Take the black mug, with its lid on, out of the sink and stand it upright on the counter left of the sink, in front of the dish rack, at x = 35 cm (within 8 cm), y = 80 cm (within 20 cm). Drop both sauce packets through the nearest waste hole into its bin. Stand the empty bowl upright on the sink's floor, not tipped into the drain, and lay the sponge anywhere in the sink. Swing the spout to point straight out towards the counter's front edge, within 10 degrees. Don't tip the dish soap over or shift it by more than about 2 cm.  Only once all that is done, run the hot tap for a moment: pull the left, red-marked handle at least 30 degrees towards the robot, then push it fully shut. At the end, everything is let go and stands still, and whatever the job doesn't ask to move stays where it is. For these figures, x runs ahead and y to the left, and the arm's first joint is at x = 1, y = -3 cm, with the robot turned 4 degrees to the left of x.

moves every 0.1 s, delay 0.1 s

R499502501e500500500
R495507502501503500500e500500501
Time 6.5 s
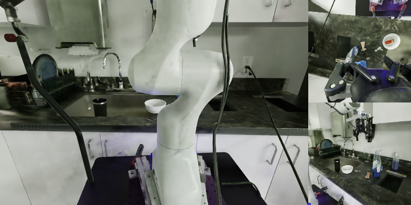C521 R541511461517598495402517492088e517437346

R490515504502507501500e500500503
R483525506503511501500e500500504
R474536508504515502500e499500506
R467544508505519503500e499500507
R462550507506522504500e499500507
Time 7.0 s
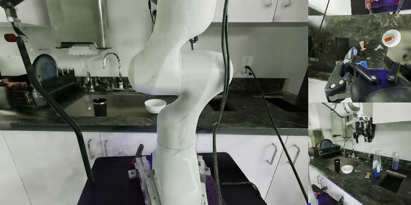C521 R536520463516599495402516506088e517437348

R459555504506525505500e499500507
R458557500506527506500e499500507
R457559496506530506500e498500507
R457559493506531506500e498500507
R458558489505532505500e498500507
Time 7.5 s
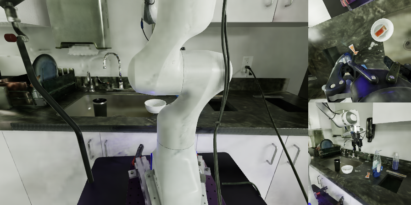C521 R522542464510599497409510541088e517437352

R459557485505533505500e498500507
R462554482504533505500e498500507
R465550480504532506500e497500506
R469545478503530505500e497500505
R473540478503528505500e497500504
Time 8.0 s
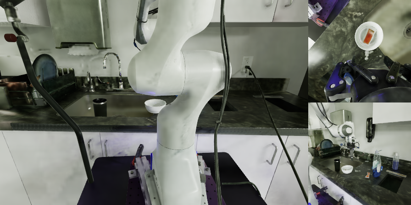C521 R509563458504600499433504574088e516437356

R477534480502525504500e498500503
R481527482502522504500e498500502
R484520486502517503500e499500501
R488513490502512502500e499500500
R491507494501507502500e500500499
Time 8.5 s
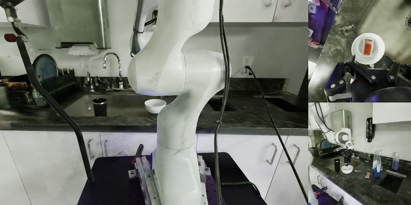C521 R504573452502600500454501589088e515437358

R493503497501504502500
R494501499501503502500
R494501499501503502500
R494501499501502502500
R494501499
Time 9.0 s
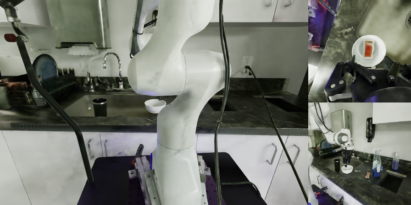C521 R503574451501600500456501590088e515437358

R495501499
R497500499
hold
hold
hold
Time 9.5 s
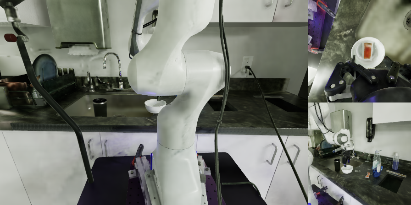C521 R502574451500600500457500590088e515437358

hold
hold
hold
R501503499500500500482
R501507499500500500482
R502512499500500500460
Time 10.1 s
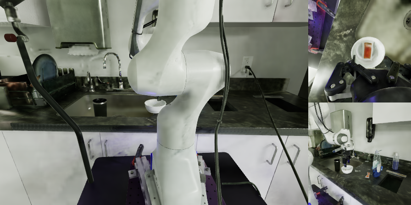C521 R502575451500600500457500590071e515437359

R502516500500500500472
R502522501500500500474
R502525501499500499490
R501524502
R501522502
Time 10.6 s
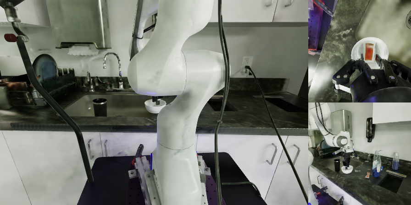C521 R502580450500600501458499591043e514438362

R501519503
R501516503
R501511503
R500510503
R500509503
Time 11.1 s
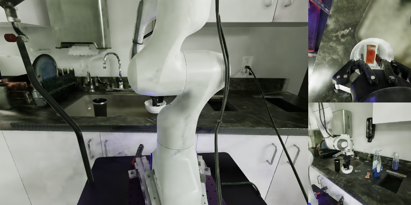C521 R502585450500600501458500591043e514439367

R500510503
R500512502
R500510502
R500508502
R500506502
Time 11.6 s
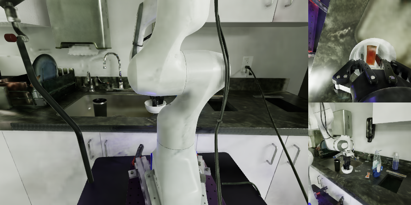C521 R502588450500600501458500591043e513439369

R500504502
R500503503
R500503503
R500502503
R500501503
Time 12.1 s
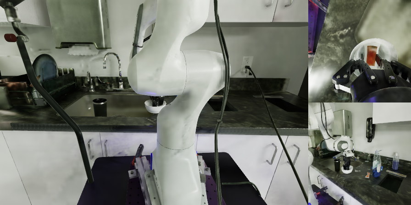C521 R502588450500600500458500591043e513440370

R500500503
R500500502
hold
hold
hold
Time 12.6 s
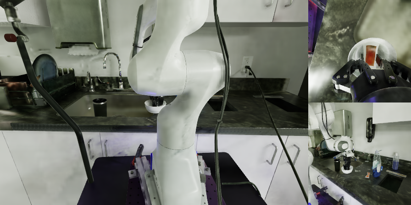C521 R502589451500600500457500591043e513440371

hold
R500499499500500500460
R500499499500500500460
R501499499500500500460
R501499499500500500469
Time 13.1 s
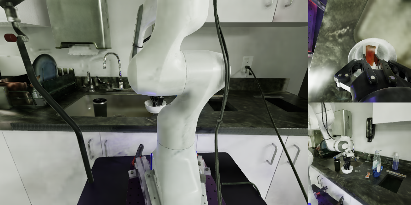C521 R502589451501600500457500590032e513440371

R501499499500500500469
R501499499500500500469
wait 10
R500486499
R500472499
R501457499
R502445500
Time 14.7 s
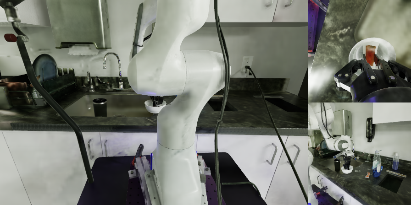C521 R503585451501600499457501590032e514439367

R508451498501499501490
R514460495501498501490
R527478491501495501490
R538492488500493501490
R537501487500494501490
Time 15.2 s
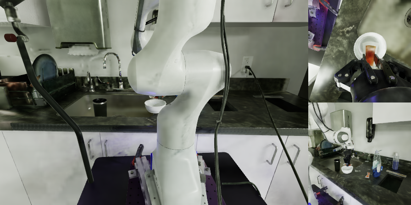C521 R509571450501600501456500590032e516437354

R539504486500494501490
R540504486500493501490
R542503486501492501490
R532501489502493501490
R532501489502493501490
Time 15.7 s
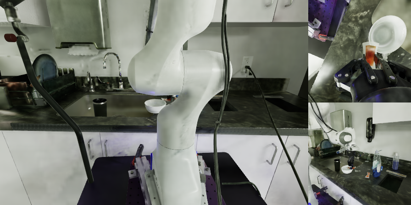C521 R525573445501600498450502587032e518437351

R534501490503493501490
R540502489503492501490
R531502492503494502490
R533502493503493502490
R535502495503493501490
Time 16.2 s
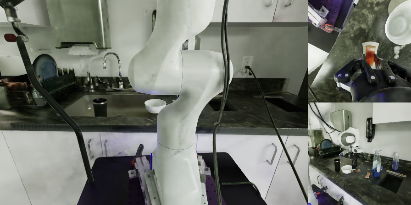C521 R538574441501600498445502583032e520437349

R541503496502492501490
R532503497502493501490
R535504502502493501490
R539505507502492500490
R547506510502492500490
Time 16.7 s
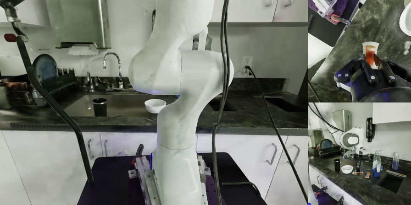C521 R551574438500600500439500579032e522437349

R539507510501493499490
R542509514500493499490
R543510519500493499490
R548511522500492500490
R539511520500494500490
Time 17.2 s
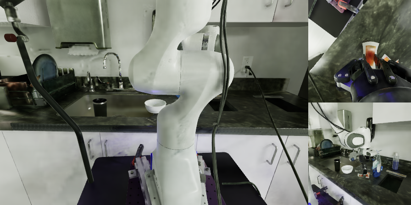C521 R565574440500600500433500574032e525438355

R540512523500494500490
R541512527500494500490
R545511531501493500490
R538510526500494500490
R538511529500494500490
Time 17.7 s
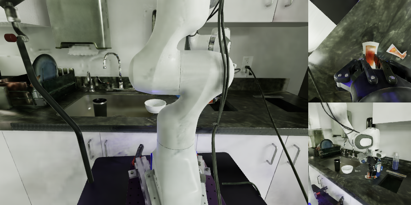C521 R578576446500600501427500569032e527440367

R538511531500494500490
R541510535500493501490
R534509529499495501490
R534510531499494501490
R531510533499494501490
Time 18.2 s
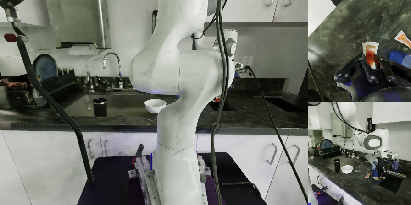C521 R590577455501600501423500564032e529443379

R529510534499494501490
R527510532500495501490
R520510526500496501490
R517510522500496501490
R514509520500496501490
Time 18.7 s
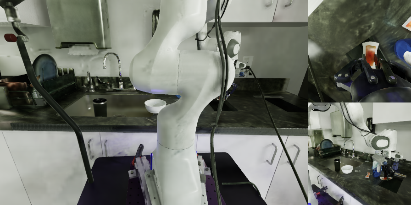C521 R598578463501600500421501561032e532448388

R512507519500496502490
R511507518501497502490
R510507517501497502490
R510507516501497502490
R509507515501497502490
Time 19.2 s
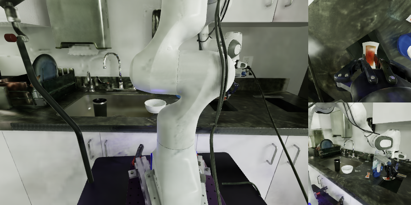C521 R602578466501600500419501559032e533450391

R508507515501497502490
R506507513
R504508512
R503507510
R502507509
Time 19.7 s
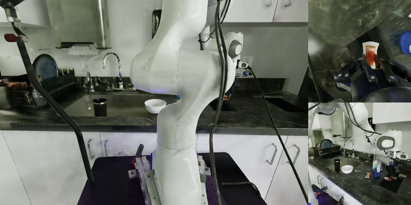C521 R604579468501600500419501558032e534452393

R501507509
R501506509
R502506507
R502505505
R502503502
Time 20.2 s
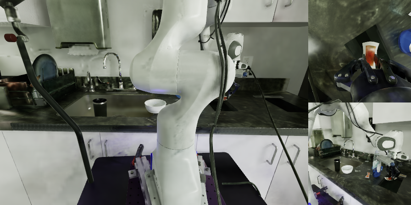C521 R604580470500600501418499557032e535453394

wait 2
R499497499
R499497499
R499498498
R499498498
R499498498
R499498498
R499498498
R499498498
R498498499500500500523
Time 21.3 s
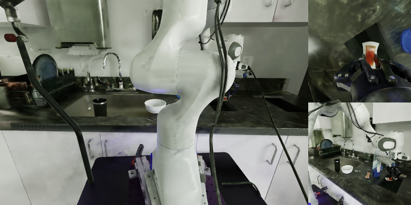C521 R604581470500600501418499557032e535454396

R498498499500500500523
R498499499500500500523
R498500499500500500515
R498501498
R498501498
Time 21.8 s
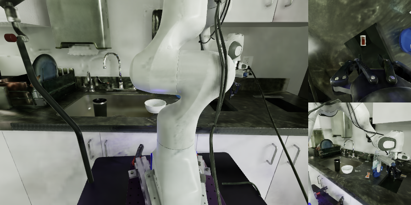C521 R604580470499600501418499557054e535453395

R499501499
hold
hold
hold
hold
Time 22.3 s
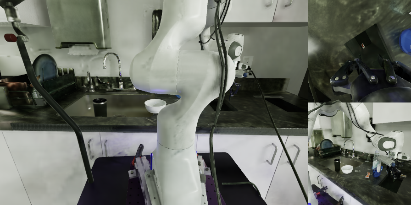C521 R604580470499600501418499557054e535453395

hold
hold
hold
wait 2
R493499494503494500500
R486498488507488500500
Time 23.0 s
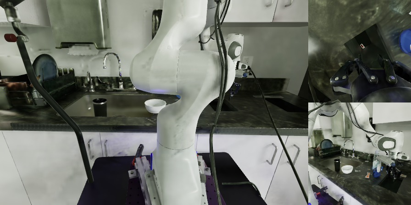C521 R604580470499600501417499556054e535452394

R477496482511482501500
R469494478513479502500
R462492476514478501500
R459490475514479500500
R468491481510485500500
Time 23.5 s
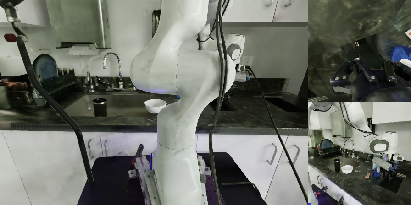C521 R594580463496599514406492532054e532447385

R466492484508488499500
R464492488507489497500
R459494489508489496500
R468495492506492497500
R466494494505495496500
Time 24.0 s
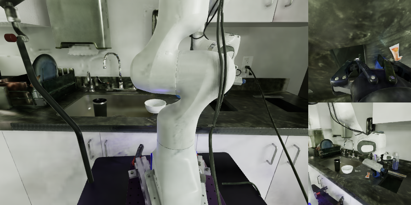C521 R580579457496598521402493517054e528441373

R464493497503496495500
R457493499503496494500
R466494501502498495500
R468493504502497494500
R473493506502496493500
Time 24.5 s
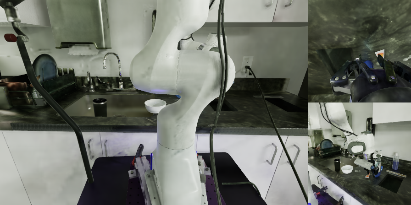C521 R566579455500597523401497510054e524439367

R475494508502496493500
R476494509502497494500
R480495509502497495500
R488495507502499497500
R492495508502498497500
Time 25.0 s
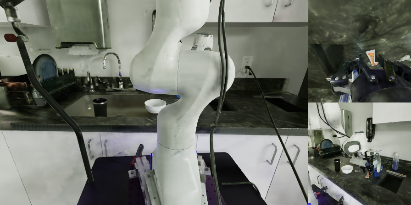C521 R557578457505597524400504505054e522438365

R494494509502498497500
R493494511502498497500
R492495511502498497500
R492495511501498497500
R492496511501497497500
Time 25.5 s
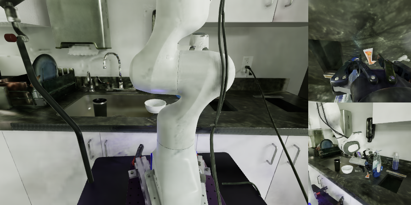C521 R555578459507597525400507500054e522438365

R494496510501498497500
R497496509
R500497507
R501497506
R502497506
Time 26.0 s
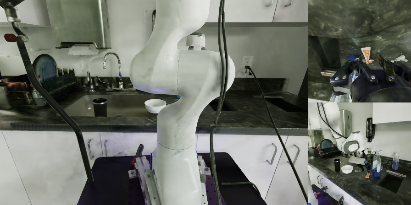C521 R553578460508596525400509498054e521438365

R502498505
R503498504
R503499503
R503499503
R502499503
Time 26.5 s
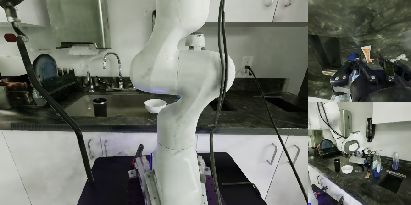C521 R553577461509596526400509499054e521438365

R501500502
hold
hold
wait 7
R500509503
R501517505
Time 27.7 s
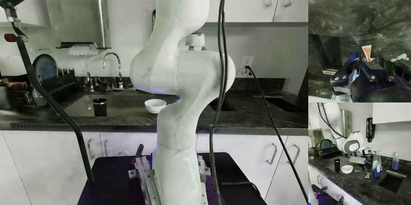C521 R553577461509596526400509499054e522439366

R502522508
R502524510501499500500
R502522510
R502518510
R503514508
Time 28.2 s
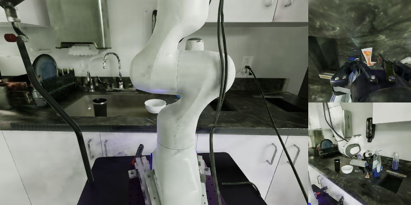C521 R553585462508597524400509499054e523441373

R503509507
R503507505
R504506505
R504506504
R504507504
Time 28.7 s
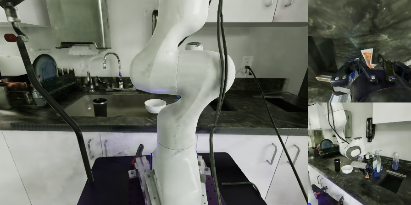C521 R553588464508597524400509498054e524442378

R504505503
R504503503
R504501502
R504499502
R504498502
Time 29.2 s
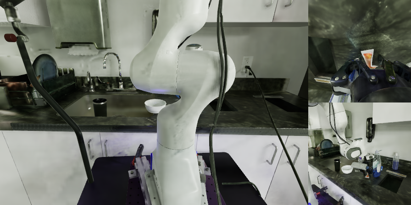C521 R553590464508597524400509498054e525443380

R503498502
R503499501
hold
hold
R500501498
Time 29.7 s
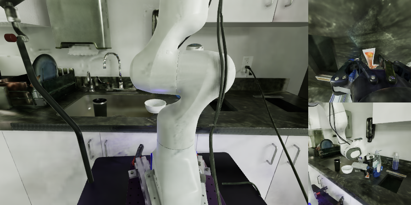C521 R555589465508596526400509498054e525443380

R499500498
R499500498
R499500498
R499500498
R499500498
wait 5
R500499500500500500460
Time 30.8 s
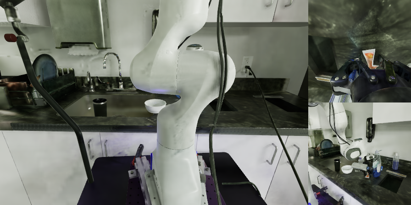C521 R554590465508596526400509498054e525443381

R500499500500500500460
R500499500500500500460
R500500499500500500463
R500500499500500500467
R500500499500500500467
